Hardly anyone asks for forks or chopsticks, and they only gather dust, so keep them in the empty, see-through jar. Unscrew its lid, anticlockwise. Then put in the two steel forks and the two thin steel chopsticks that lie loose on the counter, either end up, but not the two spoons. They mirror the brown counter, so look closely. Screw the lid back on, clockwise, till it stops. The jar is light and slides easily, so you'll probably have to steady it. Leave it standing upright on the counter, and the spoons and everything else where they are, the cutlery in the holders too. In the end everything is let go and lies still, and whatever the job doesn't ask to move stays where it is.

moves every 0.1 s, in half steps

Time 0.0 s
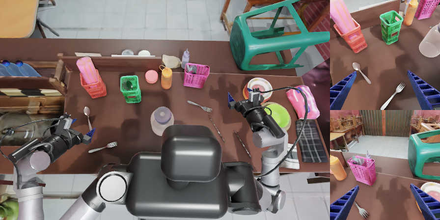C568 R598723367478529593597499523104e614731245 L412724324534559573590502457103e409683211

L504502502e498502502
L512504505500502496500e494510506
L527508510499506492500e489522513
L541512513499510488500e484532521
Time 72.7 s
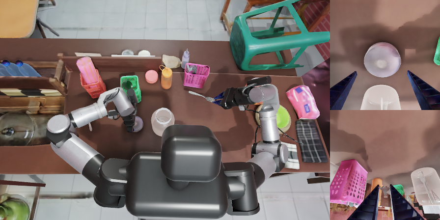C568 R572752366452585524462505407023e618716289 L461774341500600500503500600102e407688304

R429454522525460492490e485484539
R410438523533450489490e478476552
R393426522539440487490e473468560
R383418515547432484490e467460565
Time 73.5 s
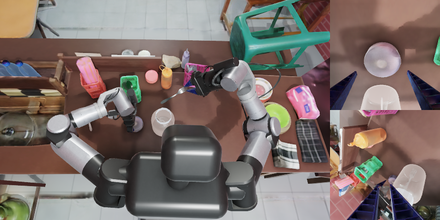C568 R529721369448581529557558441023e605698312 L461774341500600500503500600102e407688304

R383418463560418469490e450420550
R392428456559418465490e447414542
R406436451557420463490e447412534
R420446450555424462490e448414524
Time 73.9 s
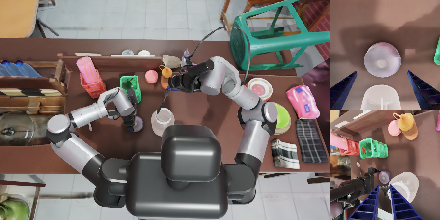C568 R508707360450580533586550509023e595681320 L461774341500600500503500600102e407688304

R432456451551430464490e451416516
R444466454547438464490e456422507
R457474461542446467490e460430501
R465480467536454469490e464440499
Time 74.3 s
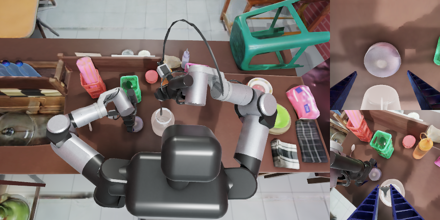C568 R498700351455580539580517558023e586667322 L461774341500600500503500600102e407688304

R476484476528464476490e470450496
R482490481521474480490e478464496
R491494489511486489490e486478497
R496500494504494496490e494490498
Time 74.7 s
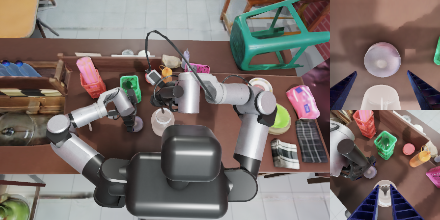C568 R495698348457580542570501571023e583660321 L461774341500600500503500600102e407688304

hold
hold
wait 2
R502510506502502500490e502504500
R509542517506506500490e512518503
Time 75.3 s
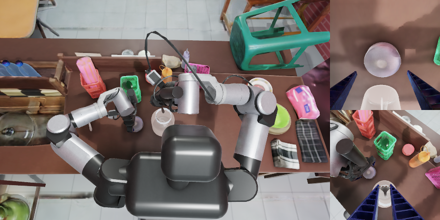C568 R495700349458579544571500570023e583661321 L461774341500600500503500600102e407688304

R518582523508508499490e524538504
R523616514508506497490e532554503
R522632496506500500490e538562501
R520632470502496504490e542564497
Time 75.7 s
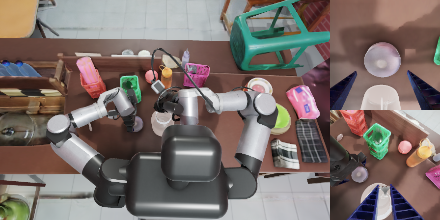C568 R499722352458576550574496568023e589671321 L461774341500600500503500600102e407688304

R516618453498492506490e540560493
R508594443494490504490e529548492
R505558458494494504490e518530495
R500524480e508512497
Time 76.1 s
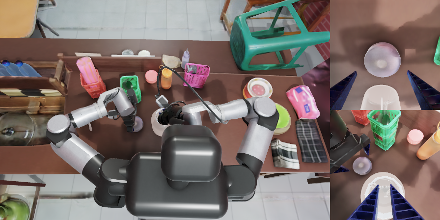C568 R500737344453575546570500571023e595679320 L461774341500600500503500600102e407688304

R502506496
hold
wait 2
R500526498
R500554498
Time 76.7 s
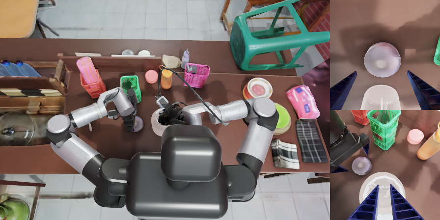C568 R500741344453575547570500571023e595681320 L461774341500600500503500600102e407688304

R502548494
R500524496
R498506500500500500514
R498504498500500500506
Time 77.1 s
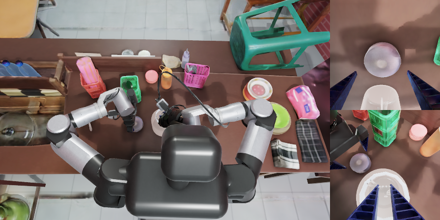C568 R500745343453575546570500571027e595684320 L461774341500600500503500600102e407688304

hold
hold
hold
hold
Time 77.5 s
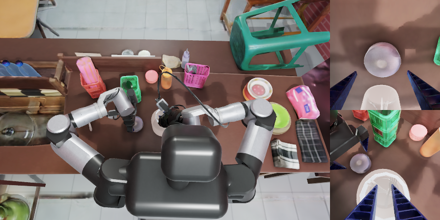C568 R500745343453575546570500571029e595684320 L461774341500600500503500600102e407688304

hold
R511462491
R521424480
R539398485498504502540
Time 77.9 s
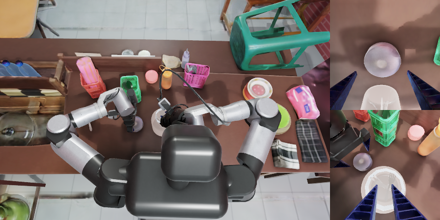C568 R504737340454577545571502571035e599678318 L461774341500600500503500600102e407688304

R557402484492508505540
R578412500485516509540
R587424509479522514540
R553454514487516509530
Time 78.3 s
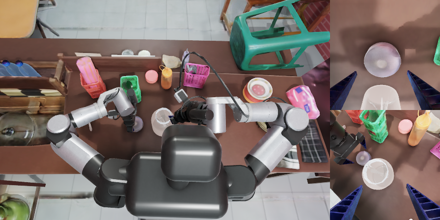C568 R519721339454579540578514562094e613668308 L461774341500600500503500600102e407688304

R515480509498506504514
hold
hold
hold
hold
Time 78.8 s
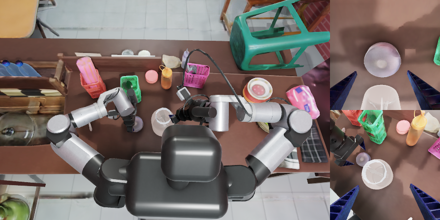C568 R520720339454579540578515560102e614668307 L461774341500600500503500600102e407688304

hold
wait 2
R500508496492504505500e502506500
R495526482471516512500e506518498
R491548467446534524500e512532497
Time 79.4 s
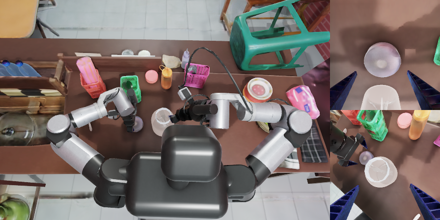C568 R519723336451581533581529551102e616670306 L461774341500600500503500600102e407688304

R484560453422550534500e517548491
R480560449403564540500e523560484
R477548462391578543500e524564478
R478540482385586541500e526568472
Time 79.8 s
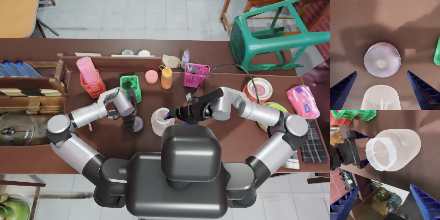C568 R514733327435576503573563474102e620682303 L461774341500600500503500600102e407688304

R485534507383592539500e525566466
R496534530386592535500e523562462
R512538547398584530500e521554460
R522540554414574525500e517544463
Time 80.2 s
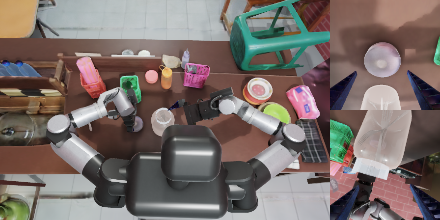C568 R513739333417555498518524405102e624693296 L461774341500600500503500600102e407688304

R526540548435556517500e512532471
R520530529461534509500e507518481
R509514511484514503500e502508494
R502504502
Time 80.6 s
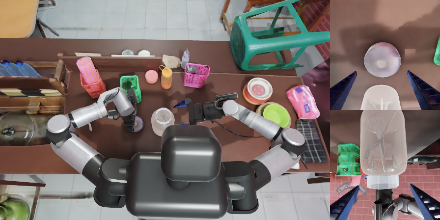C568 R516743338413550503497500400102e626697292 L461774341500600500503500600102e407688304

hold
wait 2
L500510500
L500518500
L498524498
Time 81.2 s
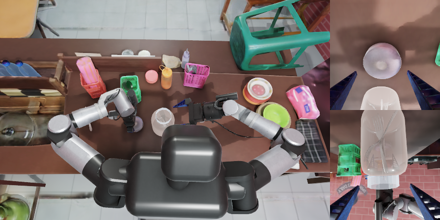C568 R516743338413550503497500400102e626697292 L461776341500600500503500600102e407689304

L498522500
L500512500
L500510500
L500514500
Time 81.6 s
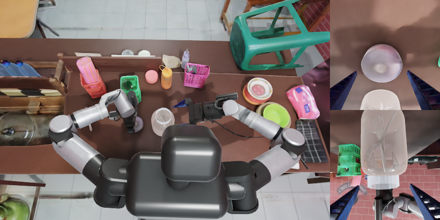C568 R516743338413550503497500400102e626697292 L461779342500600500503500600102e407690304

L498516498
L498514498
L498512500
L500512500
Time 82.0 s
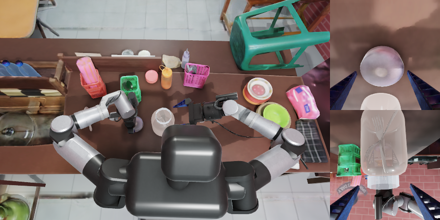C568 R516743338413550503497500400102e626697292 L461782341500600500503500600102e408692304

L500512500
L500510500
L498508500
L498508500
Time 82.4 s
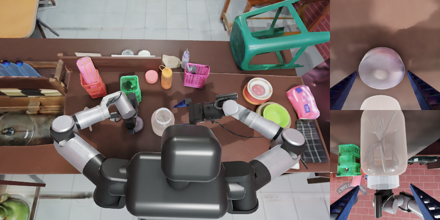C568 R516743338413550503497500400102e626697292 L461783342500600500503500600102e408693305

L500508500
L500508500
L500506500
L498508498
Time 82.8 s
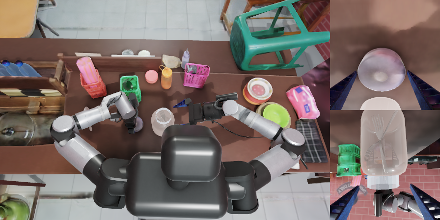C568 R516743338413550503497500400102e626697292 L461785342500600500503500600102e408693305

L500506500
L498506500
L500506500
L500508498
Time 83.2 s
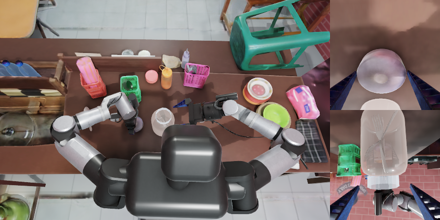C568 R516743338413550503497500400102e626697292 L461786341500600500503500600102e408694305

L500508498
L498506500
hold
hold
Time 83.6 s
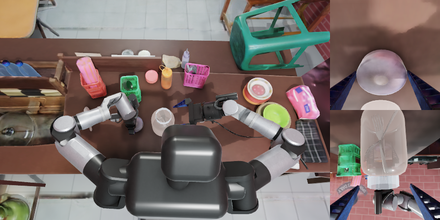C568 R516743338413550503497500400102e626697292 L461787341500600500503500600102e409694305

L500502500500502500470
L500502500500502500470
L500500500500500500481
L500500500500500500484
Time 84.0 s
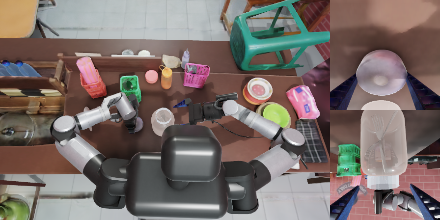C568 R516743338413550503497500400102e626697292 L461787341500600500503500600089e408694305

L500500500500500500484
L500500500500500500484
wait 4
L500480500
L500460500
L502424504502512500490
L504402504502522500490
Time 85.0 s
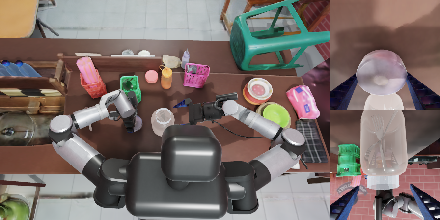C568 R516743338413550503497500400102e626697292 L461777341500600499508501600089e407689305

L511392507502526500490
L514392505502528500490
L523394506504530500490
L526396504504530500490
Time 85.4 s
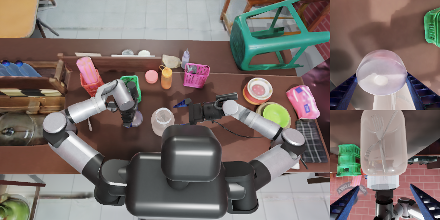C568 R516743338413550503497500400102e626697292 L464756341499600499528501596089e408680306

L538400503502532498490
L546404504502532498490
L562414503502532500490
L572424502502532500490
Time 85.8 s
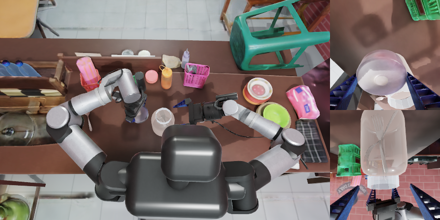C568 R516743338413550503497500400102e626697292 L474738340500600499550501587089e415674312

L546456502502520500490e536468523
L514484505e510474503
hold
hold
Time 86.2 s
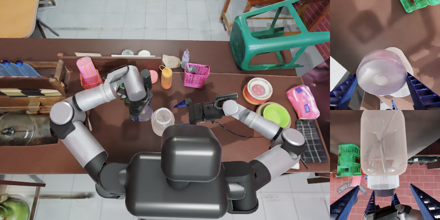C568 R516743338413550503497500400102e626697292 L478734341500600500555500584089e420671316

L534498501500508498490e521496514
L604502500500526496490e578486544
L654506494500542498490e625474558
L624506492502534502490e614472543
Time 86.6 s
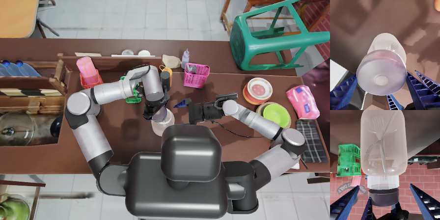C568 R516743338413550503497500400102e626697292 L499735340501600499570499571089e433668322

L554502498502514504490e555484516
L508500501
hold
hold
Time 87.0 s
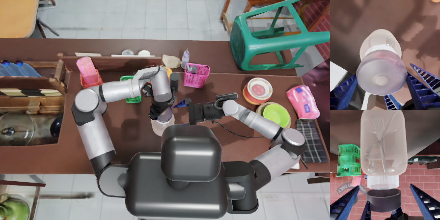C568 R516743338413550503497500400102e626697292 L503735340500600500573500569089e439667324

hold
R494506500 L500506500
R486512501 L500512500
R484514501 L500518500
R486512503 L500518498
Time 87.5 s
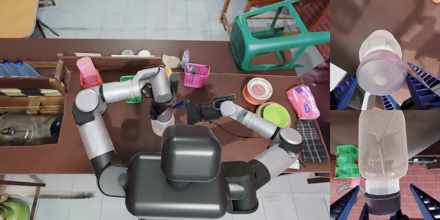C568 R513745338413550503497500400102e624699293 L503737340500600500572500569089e439667324

R492508503 L502510498
R492506503 L502510498e500492498
R492508505 L502514498e500492498
R490508503 L498514500
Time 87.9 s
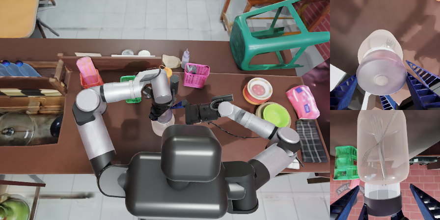C568 R512747338413550503497500400102e623700294 L503740340500600500572500569089e439667324

R492508503 L500512500
R492506503 L500512498
R494506502 L500512498
R494504502 L500510498
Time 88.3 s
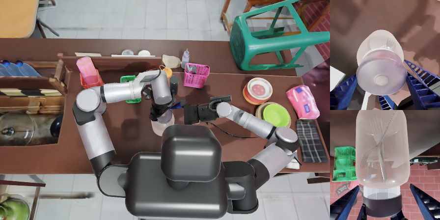C568 R510749338413550503497500400102e622701295 L503742340500600500572500569089e439668324

R494504502 L500510498
R494504504 L500510498
R496504504 L500510498
R496504502 L502508498
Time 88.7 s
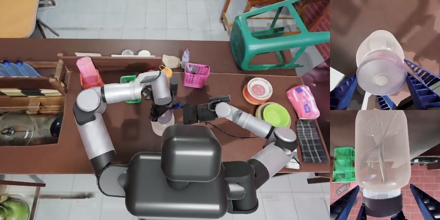C568 R509750338413550503497500400102e622702295 L503743340500600500572500569089e439668324

R496504502 L502508498
R494504502 L502508498
R496502504 L500508498
R496502502 L500508498
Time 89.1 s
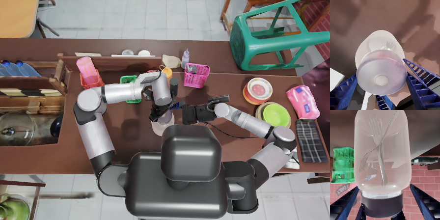C568 R509751338413550503497500400102e621702296 L503744340500600500572500569089e439669324

R496504502 L500508498
R494504502 L502506498
R494504502 L502506498
R496504500 L502506498
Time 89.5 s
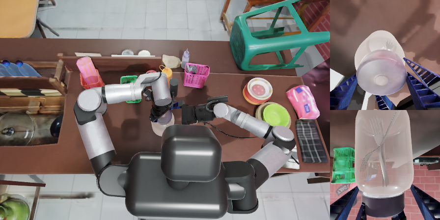C568 R508751339413550503497500400103e621703296 L503745340500600500572500569089e439670325

R498504500500500498485 L502504498
R500504498500500498485
R500504498500500500487
R502506498500500500488 L504502498
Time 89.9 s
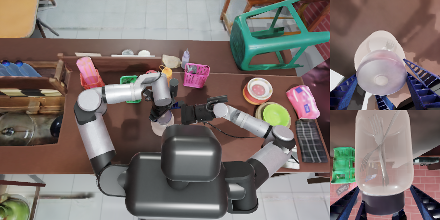C568 R507751339413550503496500400099e621702296 L503746340499600500572500569089e439670325

R502506498500500500489 L504502498
R502506498500498498489 L504500498
R500506498 L504500498500530498490
R500506498 L504500498500560498490
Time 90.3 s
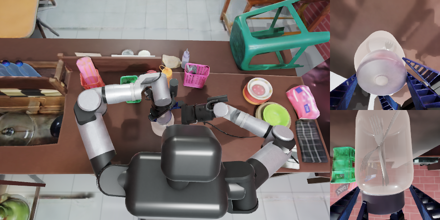C568 R507750339413550503497500400098e620702297 L503746340500600501582500557089e439670325

R500506498 L504500498500586500490
R502508498 L504500498498602500490
R502508498 L504500498498606500490
R502508498 L504500498498604500490
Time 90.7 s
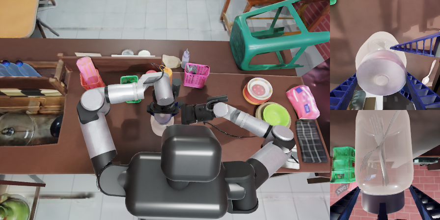C568 R507750339413550502497500400097e620702297 L503746340500600500599500485089e442672326

R502508498 L502500498500590500490
R502508498 L502500498500576500490
R502508498 L500500498500562500490
R502508498 L500500498500550500490
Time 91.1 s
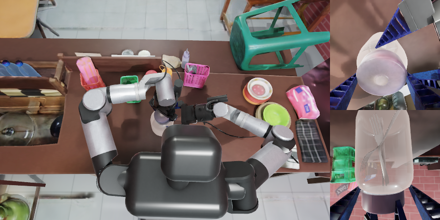C568 R507750339413550503497500400097e620702297 L503746340500600500578500437089e443672326

R502508498 L500500498500542500490e504488500
R502508498 L500500498500536500490e504486500
R502508498 L502500498500532500490
R502508496500500498494 L504500496500530500490
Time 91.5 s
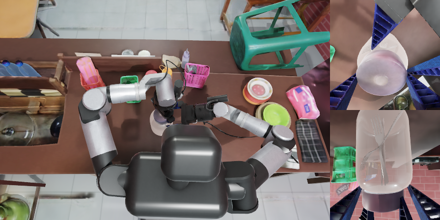C568 R507750339413550503496500400092e620702297 L502746340500600500560501420089e443671326

R502508494500500498495 L506500496500520500490
R502510494 L508500493500508498490
R502510494 L508500493
R502510494500498500506 L508500493
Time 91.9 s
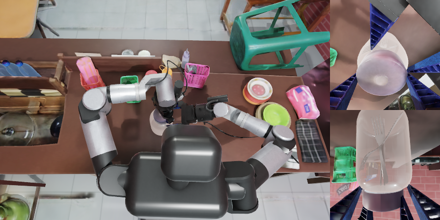C568 R507750339413550504496500400091e621702296 L502746340499600501557501418089e443671326

R502508494 L508500493
R500510494 L508500495
R500510494 L508500495
R500510494 L508500493
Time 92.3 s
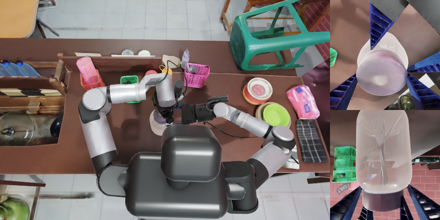C568 R507750339413549504496501400091e621703296 L502746340499600501556501417089e443671326

R500508494498498498514 L508500493
R500508494498498498512 L508500495
R502508494500500498508 L506500496
R500504496 L504500498
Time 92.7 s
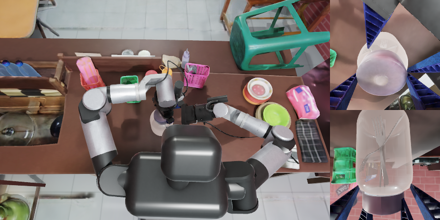C568 R507751339413550503496501400103e620703296 L503746340500600500556500417089e443671326

R500502496
hold
L502500498500502500515
L502500498500502500515
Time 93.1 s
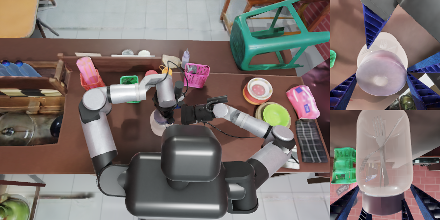C568 R507751339413550503496501400103e621703296 L503746340501600500555500416097e443671326

L500500500500500500511
L496498502
L496498502
L496500502
hold
R520470500 L498464502
R538438499 L498428502
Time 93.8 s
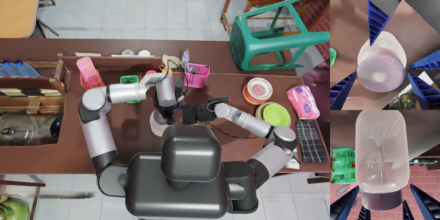C568 R510748338414551502497499400103e622700295 L503742339500600500555500417102e443669325

R543416507 L504408506
R541414505 L502410504
R522448504 L502446504e505458490
R504480506 L502482502e504476494
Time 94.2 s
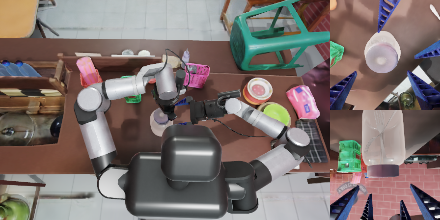C568 R517737338414551503497500400103e627692292 L503728340501600500555500417102e444661324

R498494502
R498494504
R498494504
R498494504
R498494504
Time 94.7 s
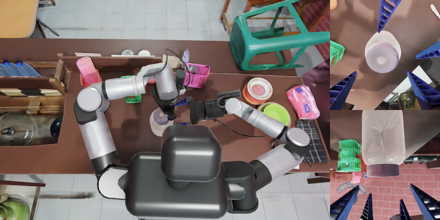C568 R516736338414550503497500400103e627692292 L503728340500600500555500417102e444660324

R500496502
hold
hold
hold
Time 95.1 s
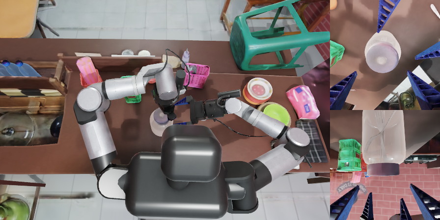C568 R516736338414550503497500400103e627692292 L503728340500600500555500417102e444660323

hold
hold
hold
hold
